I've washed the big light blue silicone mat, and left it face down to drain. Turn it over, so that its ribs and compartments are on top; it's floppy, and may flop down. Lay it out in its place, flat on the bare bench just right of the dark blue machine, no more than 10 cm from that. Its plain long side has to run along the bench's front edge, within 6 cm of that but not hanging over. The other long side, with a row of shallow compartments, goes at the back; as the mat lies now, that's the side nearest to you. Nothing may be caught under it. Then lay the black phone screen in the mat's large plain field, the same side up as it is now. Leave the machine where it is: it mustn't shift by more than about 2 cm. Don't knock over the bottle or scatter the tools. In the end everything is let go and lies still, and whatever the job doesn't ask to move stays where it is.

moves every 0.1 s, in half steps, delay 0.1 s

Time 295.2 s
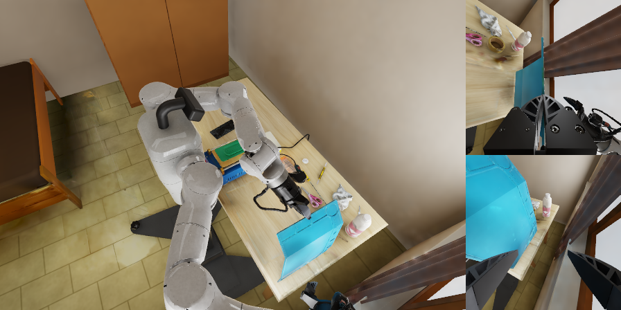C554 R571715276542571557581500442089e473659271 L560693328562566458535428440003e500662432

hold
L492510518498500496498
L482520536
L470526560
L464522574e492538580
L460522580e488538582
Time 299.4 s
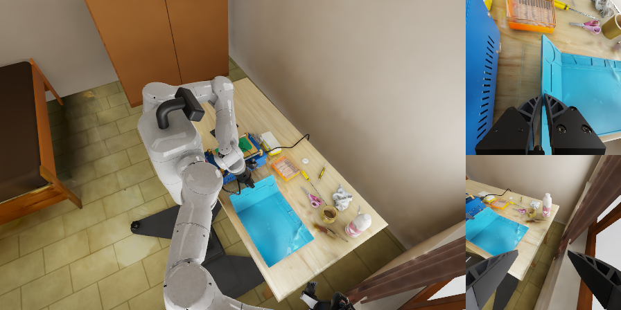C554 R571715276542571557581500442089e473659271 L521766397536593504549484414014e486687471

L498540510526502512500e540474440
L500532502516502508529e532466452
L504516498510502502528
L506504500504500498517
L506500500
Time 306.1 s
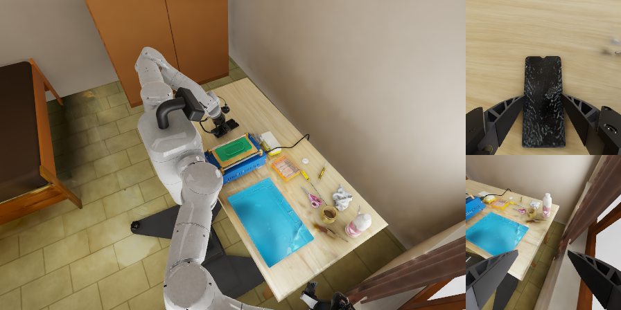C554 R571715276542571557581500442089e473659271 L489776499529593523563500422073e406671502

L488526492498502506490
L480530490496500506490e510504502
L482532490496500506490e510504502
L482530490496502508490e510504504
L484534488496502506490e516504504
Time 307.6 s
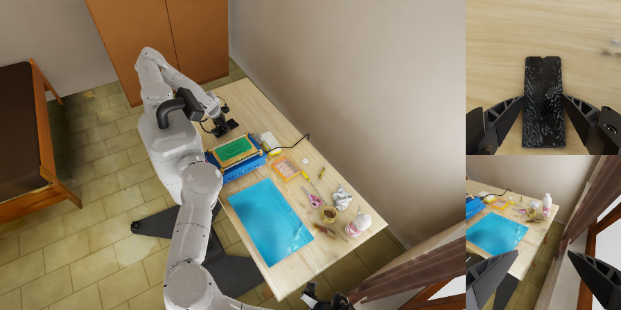C554 R571715276542571557581500442089e473659271 L488776499529593524563500422072e405671502

L492532492496502504490e518504506
L496530494e520506506
L502536492e526506508
L500532492e524506508
L494530492498502506490e520506506
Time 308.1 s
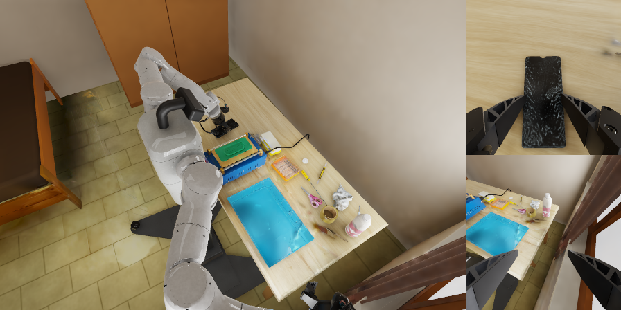C554 R571715276542571557581500442089e473659271 L488775499529593524563500423072e405671502

L502540490496504504490e530506510
L498532490496502504490e522506506
L492530492496502506490e518504506
L502534490496504504490e528506508
L500532490496504504490e524506508
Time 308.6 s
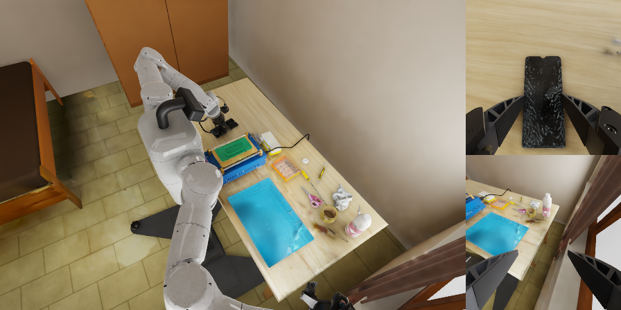C554 R571715276542571557581500442089e473659271 L489776499529593524563500422072e405671502

L490530490496502506490e518504506
L498534488496504504490e524506508
L490530490496504506490e518504506
L498534488496504506490e524506508
L500532488496504504490e524506508
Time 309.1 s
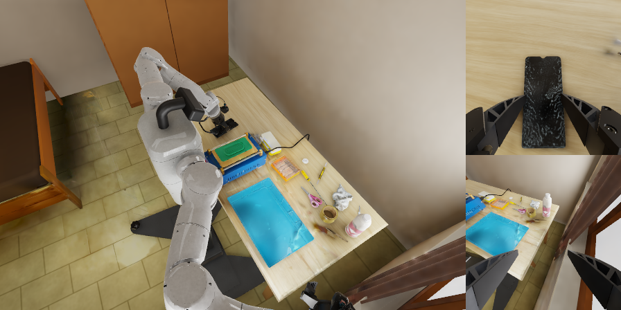C554 R571715276542571557581500442089e473659271 L487776500528593524564501423072e405671502

L502532488496504504490e526506508
L504532488496504504490e526506508
L492524488496504506490
L490530486496504506490e516504504
L494534486494504506490e520506506
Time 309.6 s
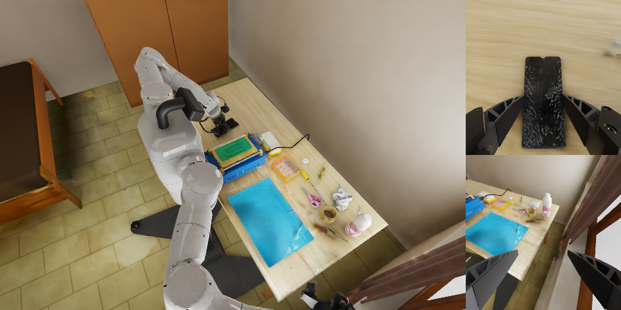C554 R571715276542571557581500442089e473659271 L489776500529592524563500422072e405671502

L488526488496502506490
L480530488494502508490e510504502
L484534488494502508490e514506504
L482530488496502508490e512504504
L482530488496502508490e512504504
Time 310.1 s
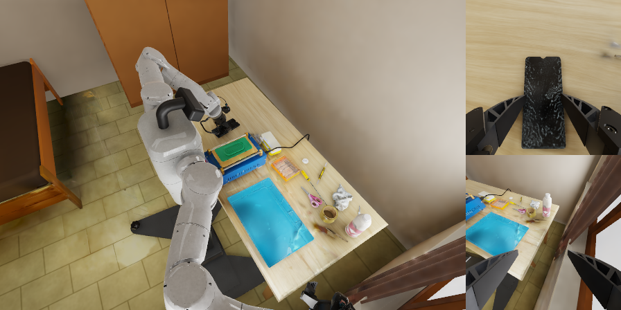C554 R571715276542571557581500442089e473659271 L490776500530592524563500422072e406671502

L482530488496502506490e512504504
L484536486494502508490e518506504
L486530488496502508490e514506504
L486530490496502506490e514504504
L486538490496502508490e520506506
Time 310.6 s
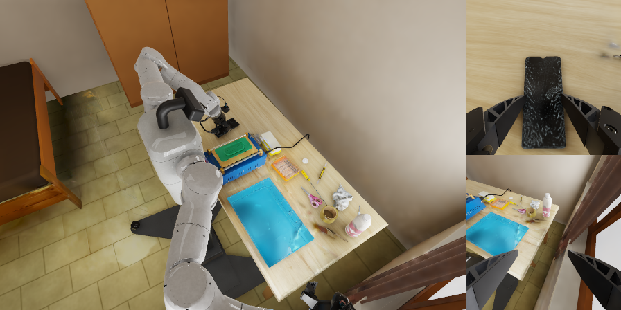C554 R571715276542571557581500442089e473659271 L489776500530592524563500422072e405671502

L486524490496502506490
L486530488496502506490e514506504
L482530488496502508490e512504504
L482530488496502508490e512504504
L486532488496502506490e514506504
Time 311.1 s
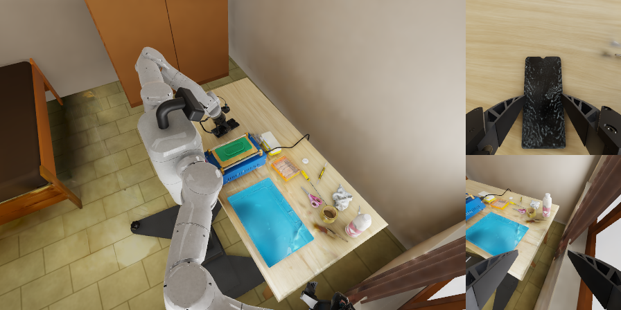C554 R571715276542571557581500442089e473659271 L489776500529593524563500422072e406671502

L486524490496502506490
L486530488496502506490e512504504
L490534486494502506490e518506506
L484530486496502506490e512504504
L488506488496502506490e498500500
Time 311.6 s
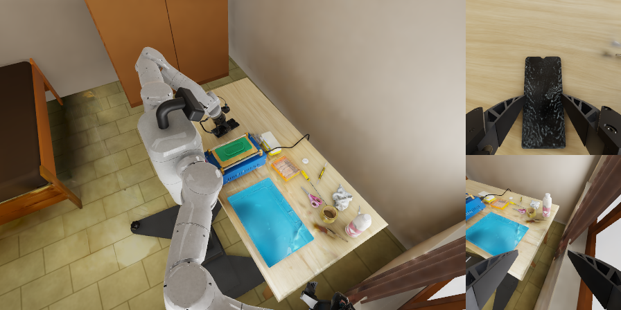C554 R571715276542571557581500442089e473659271 L489776499529593524563500422072e404670502

L488482488496504506490e484496496
L504424484498518502490
L518372484498530498490
L532354482500534494490
L532356476502536494490
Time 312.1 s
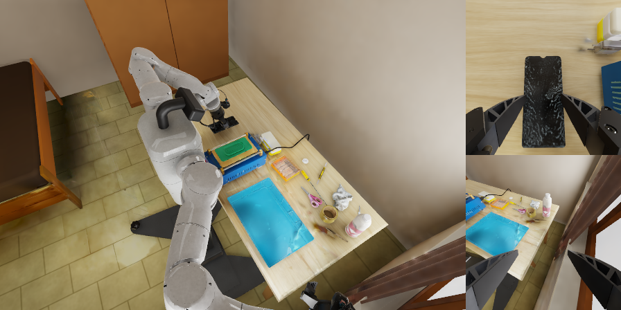C554 R571715276542571557581500442089e473659271 L488757493528595514545500411072e398669499

L540378442502546494490
L548402414500552494490
L548442384500554494490
L550472372500554494490
L544488362500554498490
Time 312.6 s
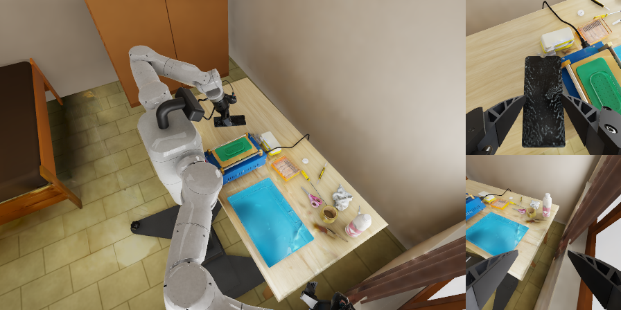C554 R571715276542571557581500442089e473659271 L497737473533594501507499400072e402667501

L544492362500554498490
L542492358500554498490e634512520
L540494360500552498490e644518506
L538502352496552500490
L540502356498550500490
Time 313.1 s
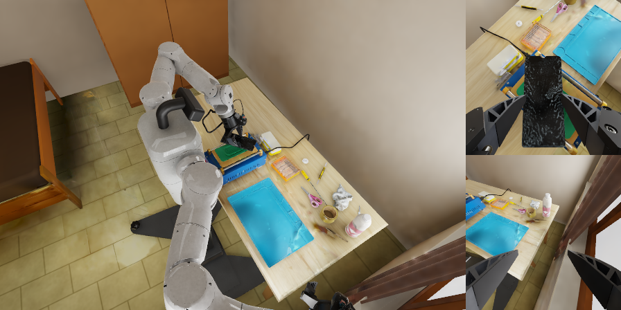C554 R571715276542571557581500442089e473659271 L509736434530594484457499410072e438667503

L540502358500546500490
L540504358500544500490
L540504356498542498490e638482422
L540506356498542498490e626480410
L542516366502538498490
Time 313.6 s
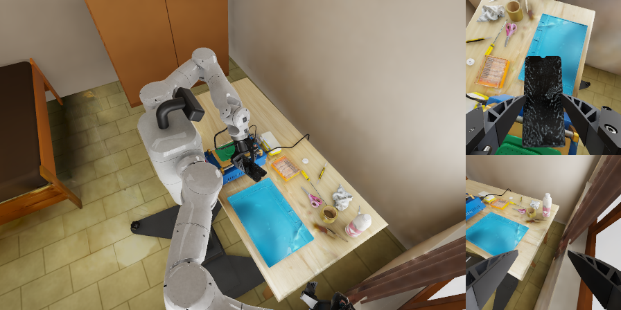C554 R571715276542571557581500442089e473659271 L519737399522594473426498433072e473668488

L540524364500536500490
L536548370498530502490
L536570378498522500490e566526392
L530598402500512502490e550526398
L532610420
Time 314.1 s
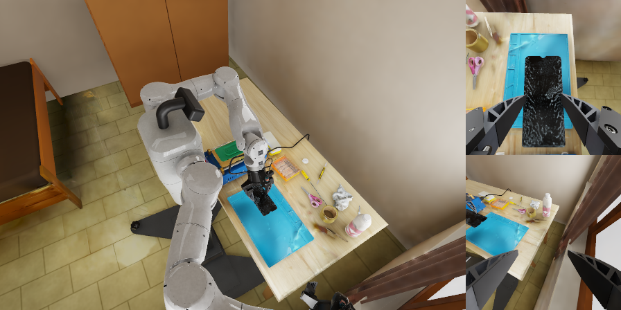C554 R571715276542571557581500442089e473659271 L531752369517593469413499451072e492674463

L528618426
L524620424
L512584450e510526428
L500548474e506504460
L504526492
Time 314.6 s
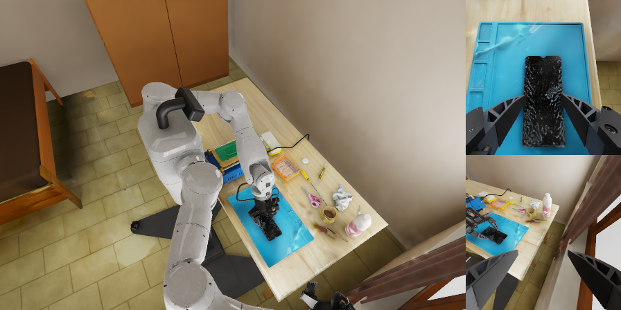C554 R571715276542571557581500442089e473659271 L536776356515594469413498451072e497683445

L500500500
L500500500500500500490
hold
hold
hold
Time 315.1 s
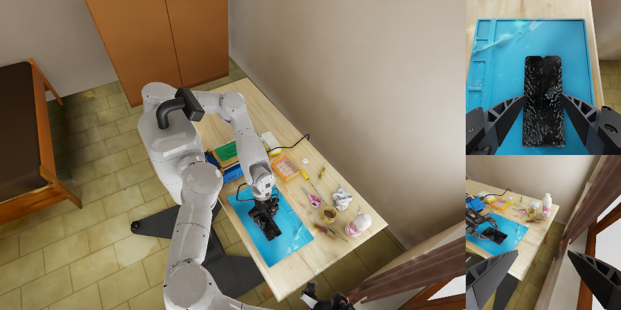C554 R571715276542571557581500442089e473659271 L536776357515594470413498451072e497683445

L500498498500500500515
L500498498500500500515
L500498498500500500510
hold
hold
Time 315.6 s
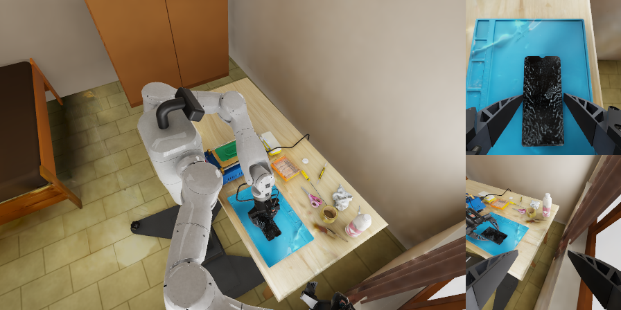C554 R571715276542571557581500442089e473659271 L536775356515594470413498451085e497681446

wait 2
L500470502
L498442504
L492408522
L482386542e496416560
L486396544e492408554
L494414542
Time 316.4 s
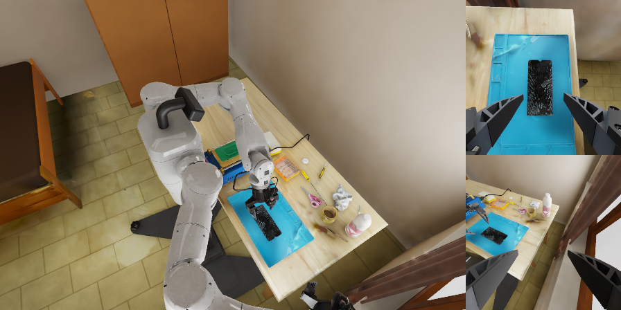C554 R571715276542571557581500442089e473659271 L531756361514594469413497451085e497672452

L498454524
L502484508
hold
hold
hold
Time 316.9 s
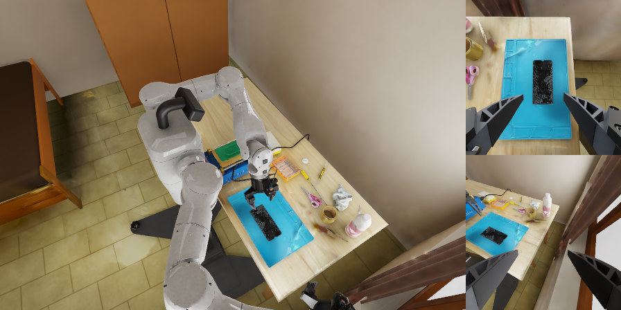C554 R571715276542571557581500442089e473659271 L531748365515594470413498451085e496664457

hold
hold
hold
hold
hold
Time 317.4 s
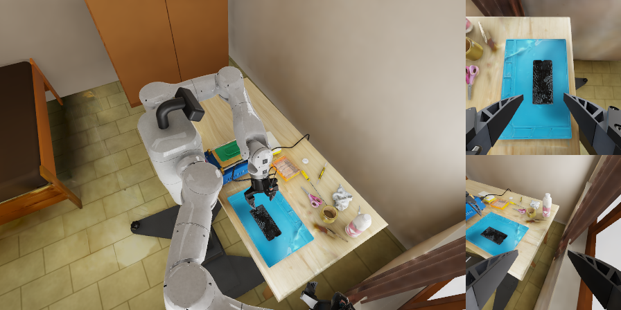C554 R571715276542571557581500442089e473659271 L531748365515594470413498451085e496664457

hold
hold
hold
hold
hold
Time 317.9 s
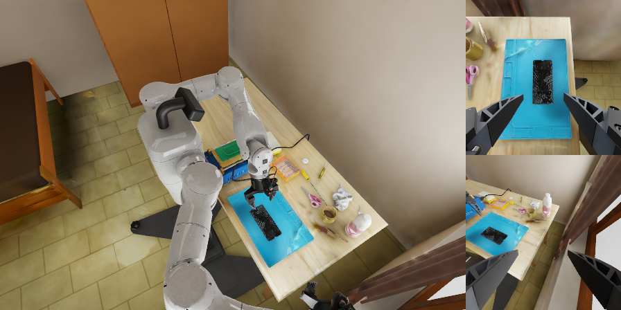C554 R571715276542571557581500442089e473659271 L531748365515594470413498451085e496664457

done
